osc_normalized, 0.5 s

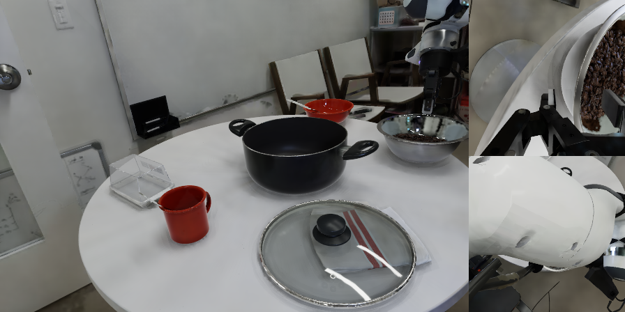R 440 -387 79, -11 58 -81, -13 80 59, 50. Camera 233 527 398, 65 -63 -42, -73 -68 -12

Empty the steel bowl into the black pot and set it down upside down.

[-0.006, 0.023, -0.029, 0.000, 0.000, 0.000, -0.18]
